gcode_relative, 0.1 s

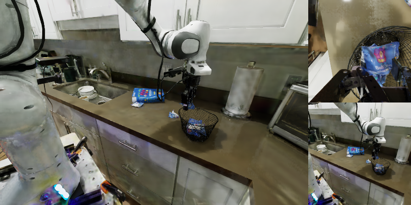R 544 -154 161, 1 0 -100, 98 19 1, 43. Camera 49 -420 448, 63 63 -45, 71 -70 1

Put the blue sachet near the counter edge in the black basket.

G91 G1 X7.1 Y-12.5 Z0.1 A0.0 B0.0 C0.0 S3.3
